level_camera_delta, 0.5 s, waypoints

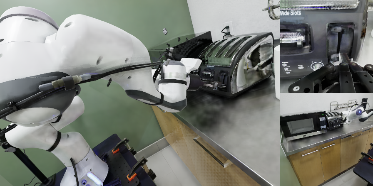R 262 318 598, 86 48 17, 20 -2 -98, 0. Camera 658, -14 34 93, 93 38 0

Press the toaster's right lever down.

R507504504503499499500
